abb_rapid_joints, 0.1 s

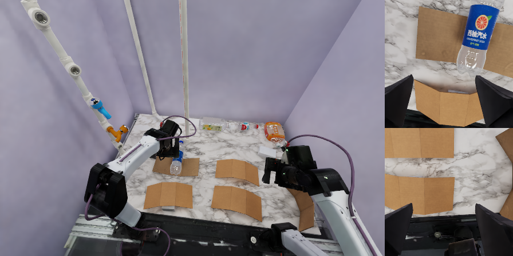R joints 10 52 63 -69 7 16, 189 -280 221, 54 -3 -84, -12 -99 -5, 89. L joints -20 87 72 -52 -16 -26, 314 223 153, 45 14 -88, 15 -99 -8, 89. Camera -130 58 851, 68 4 -73, 7 -100 2
T_ROB_R: MoveAbsJ [10.3,52.3,63.5,-68.7,7.4,15.7], vmax, fine, tool0;
T_ROB_R: g_MoveTo 89.0;
T_ROB_L: MoveAbsJ [-20.4,87.0,71.8,-52.0,-16.2,-25.5], vmax, fine, tool0;
T_ROB_L: g_MoveTo 89.0;

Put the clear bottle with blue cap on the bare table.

T_ROB_R: MoveAbsJ [10.4,51.8,61.5,-68.6,9.0,16.7], vmax, fine, tool0;
T_ROB_L: MoveAbsJ [-19.5,95.1,76.6,-48.0,-10.8,-21.5], vmax, fine, tool0;
